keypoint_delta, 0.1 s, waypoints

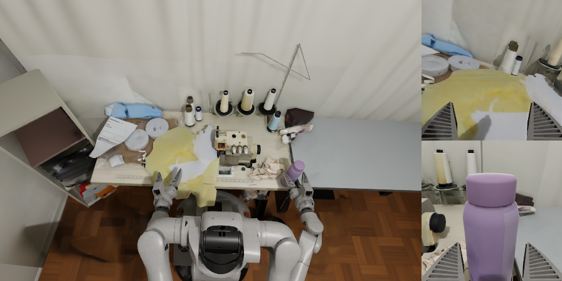R 485 1195 524, 3 35 94, 100 0 -3, 96. L -195 1183 521, 3 34 94, 96 -27 7, 113. Camera 1324, 2 85 52, 100 -2 0

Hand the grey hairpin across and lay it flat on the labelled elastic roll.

R498484456495500499504501498 L512509495512499488521464520
